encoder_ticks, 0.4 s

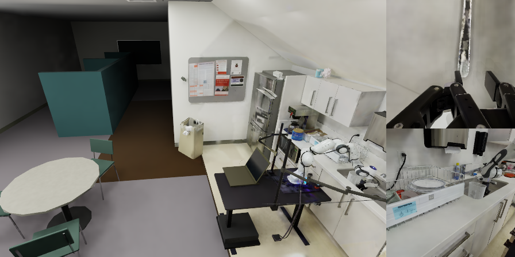R joints -22 43 0 -104 8 145 -109, 592 -229 47, 0 7 -100, -98 20 2, 36. Camera -1537 -1760 1689, 11 90 -43, 99 -13 0
1795,2536,2053,867,2144,3694,812,36

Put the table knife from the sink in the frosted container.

1785,2542,2061,871,2145,3710,806,36
